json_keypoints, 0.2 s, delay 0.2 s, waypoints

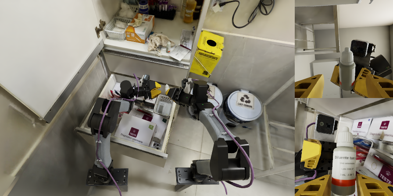R 365 -97 -95, 57 74 -36, 10 -49 -86, 24. L 404 -47 -103, 9 -99 8, -4 8 100, 45. Camera -128 9 590, 56 1 -83, -1 -100 -2
{"right": {"points": [297.3, -186.4, -52.6, 363.2, -86.3, -76.2, 367.8, -108.2, -114.4]}, "left": {"points": [394.0, 71.9, -113.0, 403.2, -44.7, -70.9, 405.7, -49.7, -135.7]}}

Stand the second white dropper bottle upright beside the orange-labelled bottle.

{"right": {"points": [297.7, -186.6, -52.5, 364.2, -92.2, -86.6, 366.5, -102.1, -103.9]}, "left": {"points": [392.6, 71.4, -107.5, 396.1, -44.7, -62.7, 403.2, -50.9, -128.5]}}
